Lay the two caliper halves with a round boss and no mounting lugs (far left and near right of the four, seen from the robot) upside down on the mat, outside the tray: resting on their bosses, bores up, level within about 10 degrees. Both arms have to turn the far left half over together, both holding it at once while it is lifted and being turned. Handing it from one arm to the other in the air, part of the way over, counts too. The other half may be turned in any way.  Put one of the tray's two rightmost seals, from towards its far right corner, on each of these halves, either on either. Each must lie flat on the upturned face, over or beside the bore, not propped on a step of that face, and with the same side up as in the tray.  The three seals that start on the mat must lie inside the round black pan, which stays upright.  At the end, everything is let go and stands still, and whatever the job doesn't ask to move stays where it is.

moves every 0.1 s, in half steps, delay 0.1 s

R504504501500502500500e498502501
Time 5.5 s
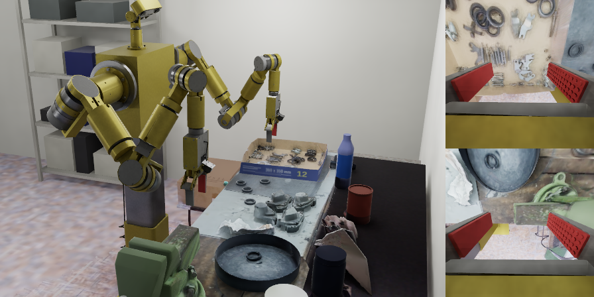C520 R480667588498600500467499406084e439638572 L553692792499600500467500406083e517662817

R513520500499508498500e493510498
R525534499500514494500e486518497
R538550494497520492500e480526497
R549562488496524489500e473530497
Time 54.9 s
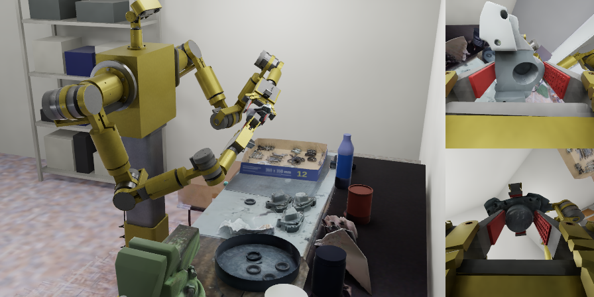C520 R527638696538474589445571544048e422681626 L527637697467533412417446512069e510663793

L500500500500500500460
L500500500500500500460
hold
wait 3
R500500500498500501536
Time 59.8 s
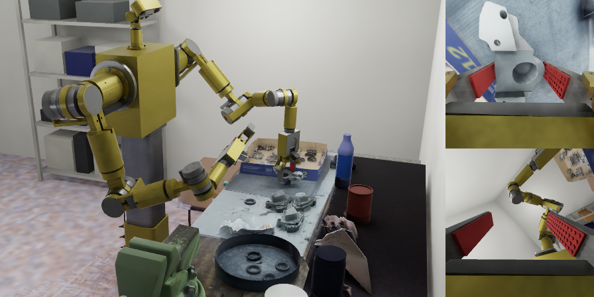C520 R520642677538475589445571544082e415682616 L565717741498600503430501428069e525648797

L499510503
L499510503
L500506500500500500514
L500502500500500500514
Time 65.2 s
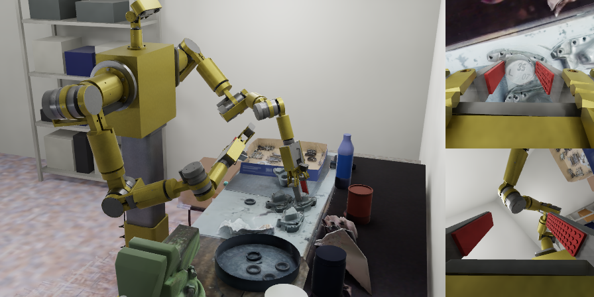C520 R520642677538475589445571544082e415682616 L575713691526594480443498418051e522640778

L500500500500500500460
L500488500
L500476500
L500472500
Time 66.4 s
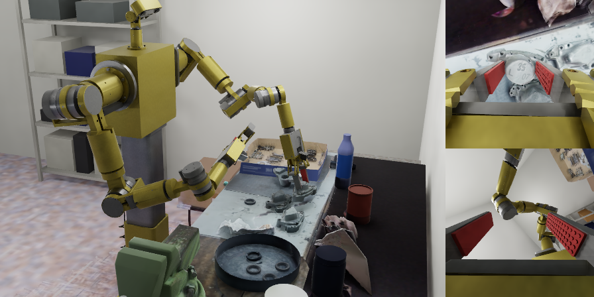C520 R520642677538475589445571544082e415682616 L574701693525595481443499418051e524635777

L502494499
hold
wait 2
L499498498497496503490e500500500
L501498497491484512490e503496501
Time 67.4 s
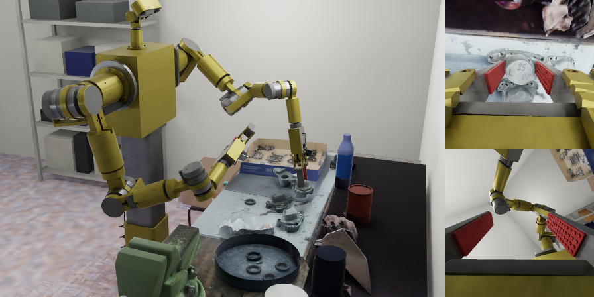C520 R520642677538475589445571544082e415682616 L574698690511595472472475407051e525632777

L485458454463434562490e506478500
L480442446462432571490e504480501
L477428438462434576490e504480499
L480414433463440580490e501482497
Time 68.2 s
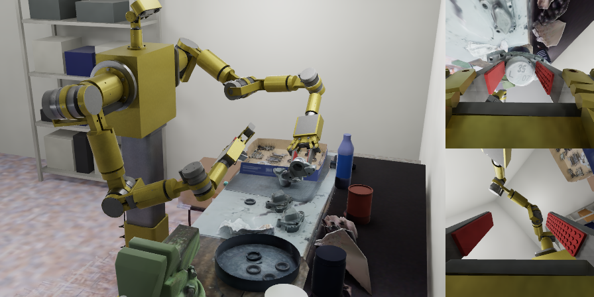C520 R520642677538475589445571544082e415682616 L566668665473552419587478456051e526625777

L495434470482482545490e496500495
L498462482490492525490e502490499
L501486496498498507490e499498498
Le497508497
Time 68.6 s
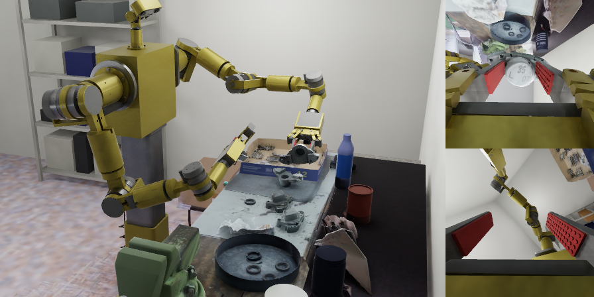C520 R520642677538475589445571544082e415682616 L565656659470535411595499468051e527621776

Le494510496
Le494510496
Le494510496
Le495510498
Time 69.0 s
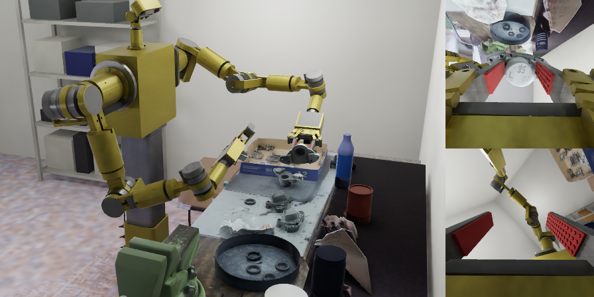C520 R520642677538475589445571544082e415682616 L565656659471535411595499468051e527621776

Le495510498
Le494510496
Le494510496
Le495510498
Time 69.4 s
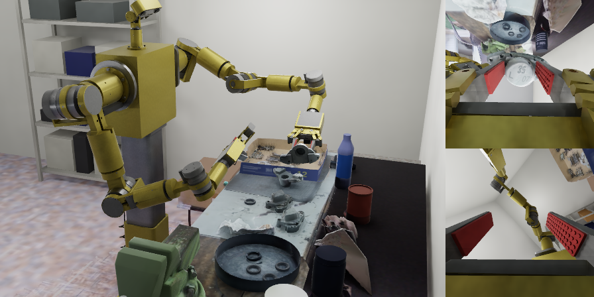C520 R520642677538475589445571544082e415682616 L565656659471535411595499468051e527621776

Le495510498
Le494510496
Le494510496
Le495510498
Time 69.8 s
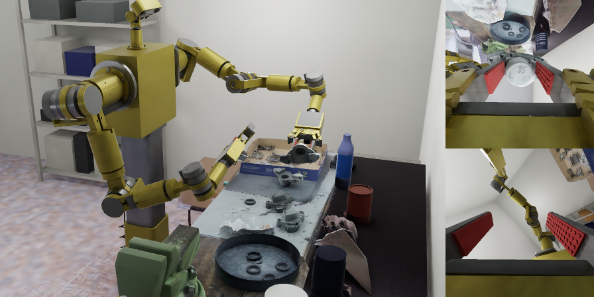C520 R520642677538475589445571544082e415682617 L565656659471535411595499468051e527621776

R509504501500504500500e496502506 Le497512499
R530520502494516496500e491506516 Le496512499
R556538503488528491500e484510527 Le495512498
R578550497481538488500e481512537 Le495512498
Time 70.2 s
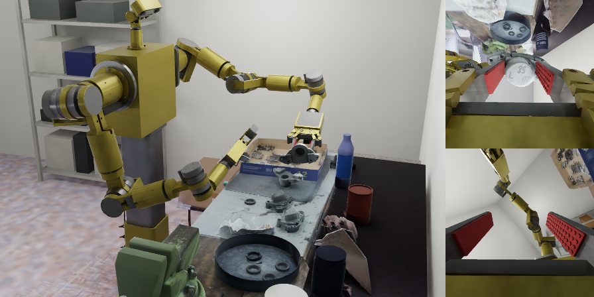C520 R525645677545476586451574546082e414683619 L565656659470535411595499468051e527621776

R588556485475548484500e477512547 Le495510498
R588552472469552479500e471512553 Le495510498
R580544458464554477500e469510556 Le495512498
R570530440463556475500e467508557 Le495510498
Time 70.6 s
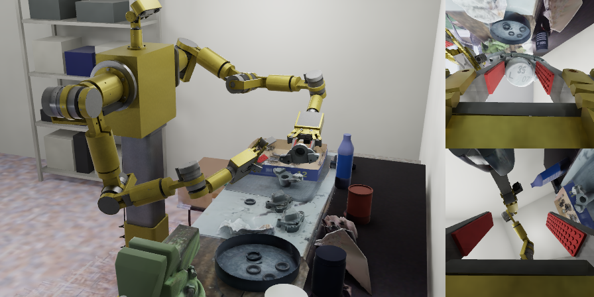C520 R545656672573485567481589541082e408685629 L565656659470535411595499468051e527621776

R554514431464554477500e469506554 Le495510498
R536500429465550479500e471502549 Le495510498
R521490435470542481500e477500542 Le495510498
R509486450476530487500e484498531 Le495510498
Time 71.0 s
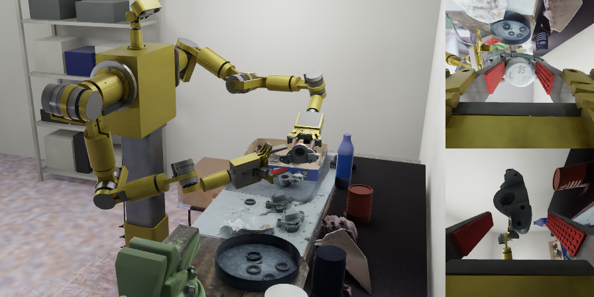C520 R556659656592485537510598516082e402686639 L565656659470535411595499468051e527621776

R504490471486518492500e492498518 Le495510498
R501496491495506498500e496500508 Le495510498
Le495510498
Le495510498
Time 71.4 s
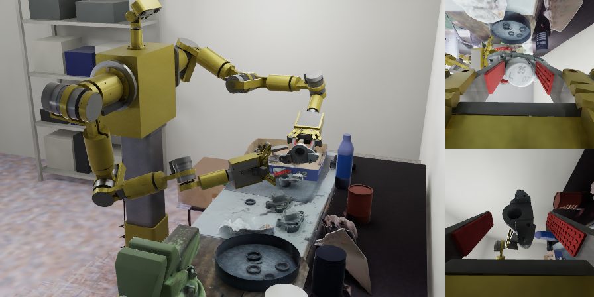C520 R557657650595484527516599505082e400686643 L565656659470535411595499468051e527621776

Le495510498
Le495510498
R503502501e498502490 Le498512501
R507504502e499504475 Le498512501
R510502505499502503500e502506465 Le495510498
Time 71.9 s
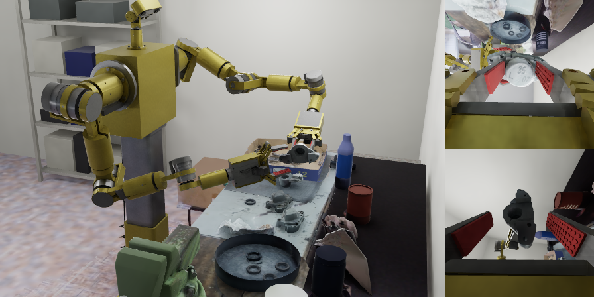C520 R557657650595483527516599506082e400686642 L565656659470534411595499468051e527621777

R512494509496502501500e505504460 Le495510498
R507488514e503504463 Le496510499
R502490510497500497500e502502476 Le496510499
R500496506e500500489 Le495510498
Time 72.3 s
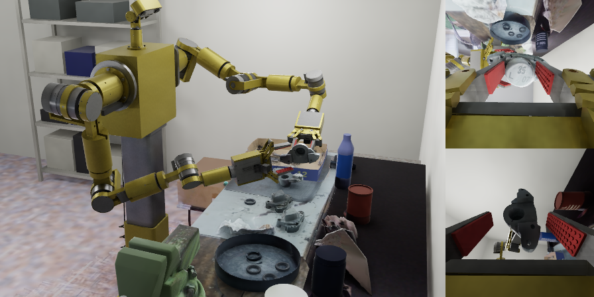C520 R559655651595484526516599504082e401687635 L565656659470535411595499468051e527621777

Le495510498
Le496510499
Le496510499
Le495510498
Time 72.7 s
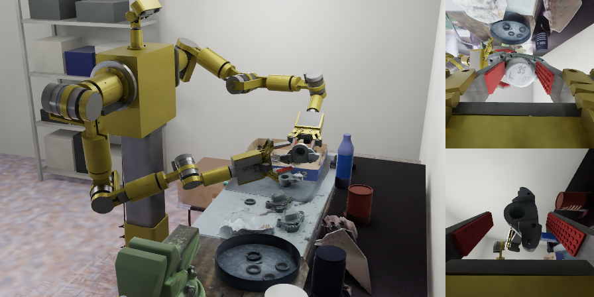C520 R559655652595483526516599503082e401687634 L565656659470535411595499468051e527621777

Le495510498
Le495510498
Le495510498
R513500502e512498493 Le498512501
R542500510e539492486 Le497512499
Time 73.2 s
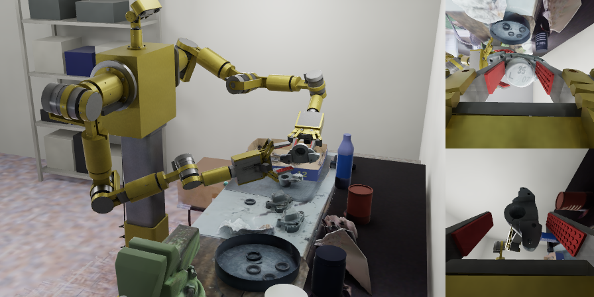C520 R559655652595483526516599504082e402687633 L565656659471535411595499468051e527621777

R560494519e559488481 Le495512498
R547490517e548488485 Le496510499
R518494508e521494492 Le496512499
R503498503 Le496510499
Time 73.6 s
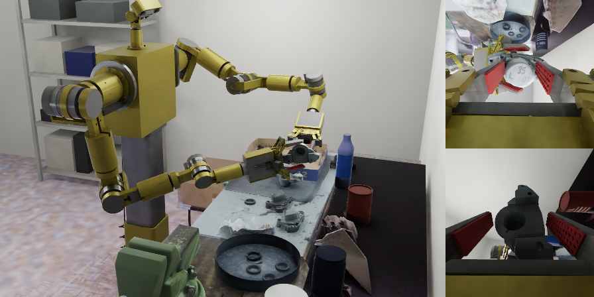C520 R569654655595483526516599504082e410685630 L565656659471535411595499468051e527621777

Le495512498
Le495510498
Le496512499
Le496510499
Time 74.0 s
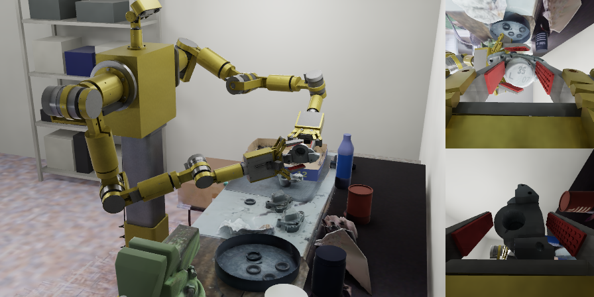C520 R569654655595483526516599504082e411685630 L565656659471535411595499468051e527621777

Le495510498
Le495510498
Le496510499
Le496510499
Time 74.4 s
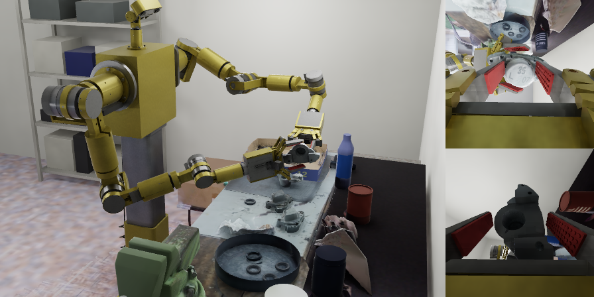C520 R569654655595483526516599504082e411685630 L565656659471535411595499468051e527621777

Le495512498
Le495510498
Le496512499
Le496510499
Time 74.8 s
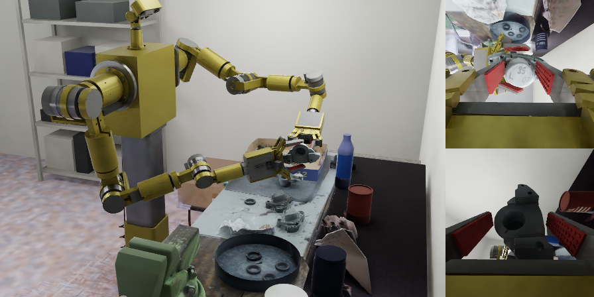C520 R569654655595483526516599504082e411685630 L565656659471535411595499468051e527621777

Le495510498
R499500498500498500460 Le498512501
R499500498500498500460 Le498512501
R500500500498500501460 Le496512499
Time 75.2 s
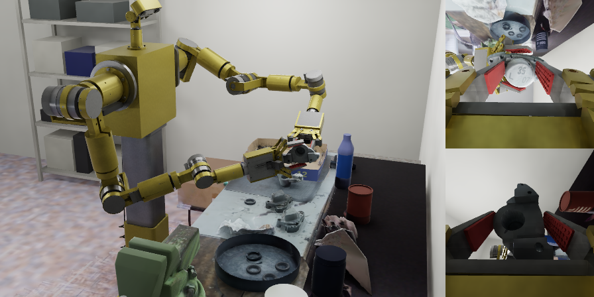C520 R569654655595483527516599503073e411685629 L565656659470535411595499468051e527621777

R500500500500500500460 Le496512499
R500498500500500500460 Le496512499
R500500500500500500460 Le496512499
Le496512499
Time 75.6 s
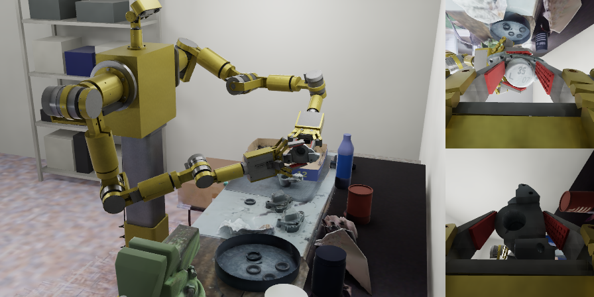C520 R569654655595483527516599503069e411685629 L565656659471535411595499468051e527622777

Le496512499
Le496512499
Le496512499
L500500500500498500521e498512501
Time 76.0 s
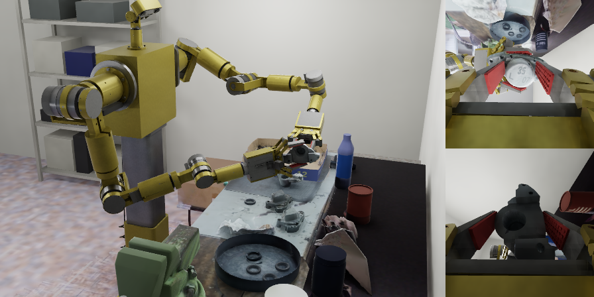C520 R569654655595483527517599503069e411685629 L565656659471535411595499468051e527622777

L500500500500498500521e498512501
L500502500498500501520e503494501
L501500502500500500509e503490501
hold
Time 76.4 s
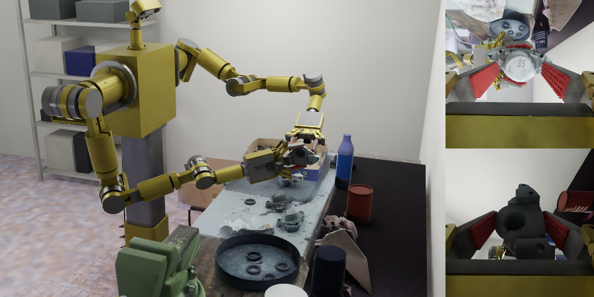C520 R569656655595485527515599503069e411685629 L565655659471534410595498469069e527623778

Le500496500
Le503492501
Le503492501
Le503490501
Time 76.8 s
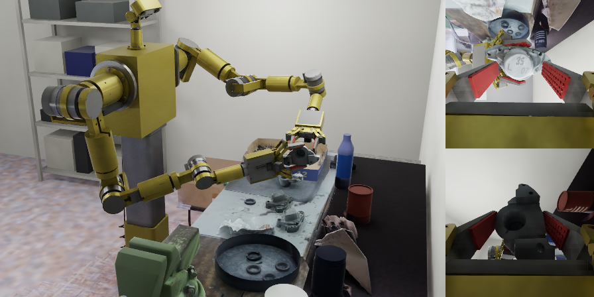C520 R569655655595484527515599503069e411685629 L566654659471534410595498469069e527624778

Le503490501
Le503490501
L509490520e507498512
L529470568499500503500e516516539
L538462603e519530557
L528474588e512530549
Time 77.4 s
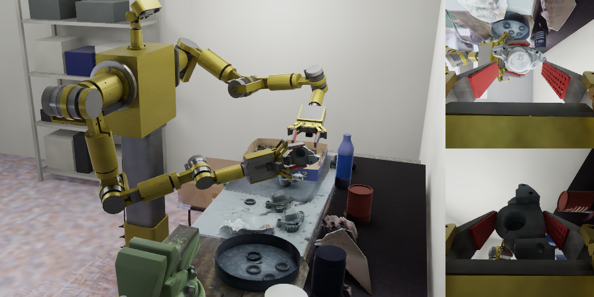C520 R569655655595484527515599503069e411685629 L569650668471533410595499468069e529626782

L512492538e504514522
L503500508
hold
hold
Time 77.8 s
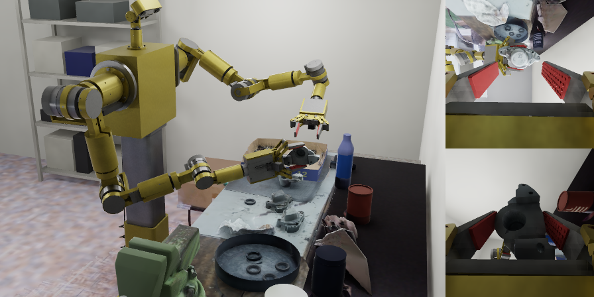C520 R569655655595484527515599503069e411685629 L572648677471533410595499469069e530629787

hold
R501508519492498503490e503500503
R497532573477490506490e507498508
R488564636456478508490e514496514
R473588682435468509490e518494521
R453604704421462505490e523492528
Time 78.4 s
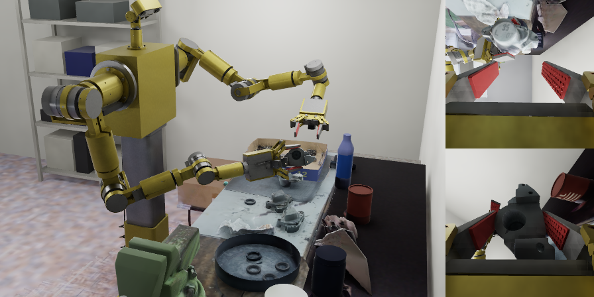C520 R567666677591499541511597478069e413685632 L572648677471533410595499469069e530629787

R431614702411458501490e524492532
R415618682407456496490e525490533
R411608647407454489490e525488533
R415594610409456484490e523488534
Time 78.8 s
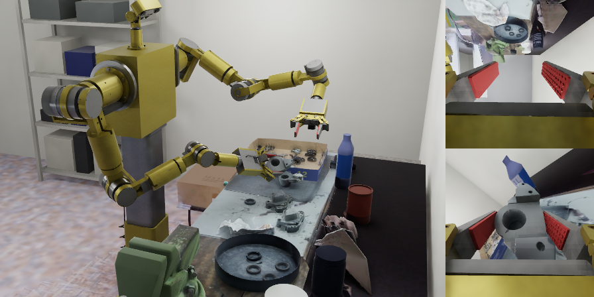C520 R554689714577530556524568431069e418683637 L572648677471533410595499469069e530629787

R427572574417462482490e520488531
R442550545431468485490e518488525
R460530525450476486490e511492519
R479514512471486491490e504496511
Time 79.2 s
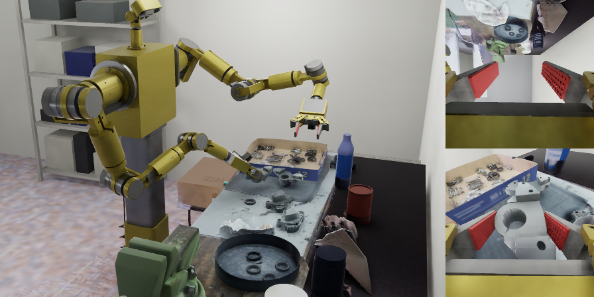C520 R537707732565559548555507417069e422680644 L572648677471533410595499469069e530629787

R491504503490496497490e501498504
hold
hold
hold
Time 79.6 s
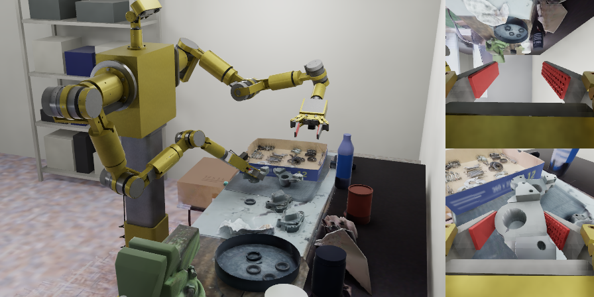C520 R535708733565561546558498419069e423680645 L572648677471533410595499469069e530629787

hold
R500508500
R500516500503500501490
R497518499e520496463
R499516498e527494456
R501516496
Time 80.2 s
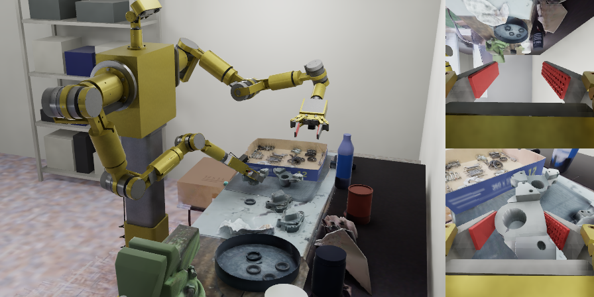C520 R535711733565560546558500419069e424680642 L572648677471533410595499469069e530629787

R499512498
R500512500
R500510500
R500510500
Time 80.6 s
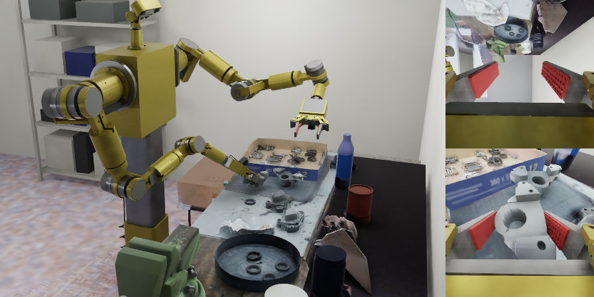C520 R534713733565560546559500419069e425680640 L572648677471533410595499469069e530629787

R500512500
R499512498
R499510498
R500506500500500500515
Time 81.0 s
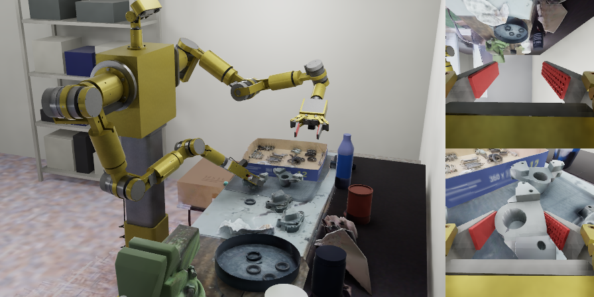C520 R534715733565560547559499419069e425680640 L572648677471533410595499469069e530629787

R500502500500500500515e505498492
R500502500500500500514e505498492
R499502498500500500508
hold
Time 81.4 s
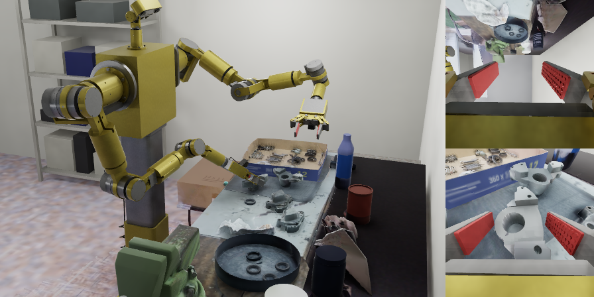C520 R535715733565560547559500419081e425680640 L572648677471533410595499469069e530629787

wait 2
R500488500
R500476500
R500472500
R501472502
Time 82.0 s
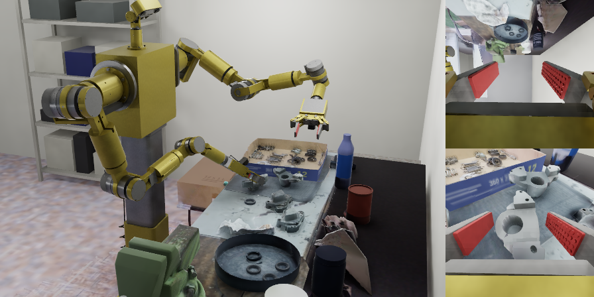C520 R535713733565560546558499419081e425680640 L572648677471533410595499469069e530629787

R501472502
R500472500
R500484500
R501496502
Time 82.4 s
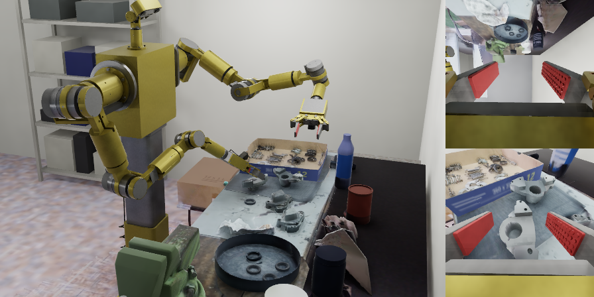C520 R535707733565560546558500419081e426679641 L572648677471533410595499469069e530629787

hold
hold
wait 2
R505492492506502498500e490506497
R523472468518512491500e460520495
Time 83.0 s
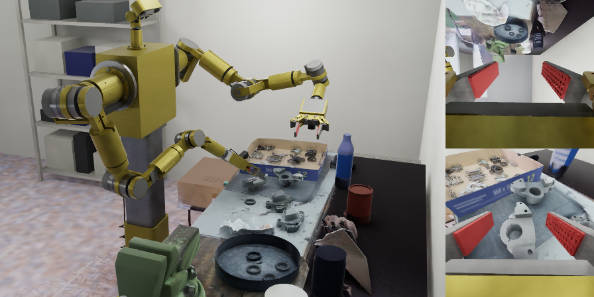C520 R535705733566559547558500419081e424680641 L572648677471533410595499469069e530629787

R538456422529526485500e421534495
R540448370535536479500e389540494
R528450320530542472500e363538493
R500456285519544470500e350526493
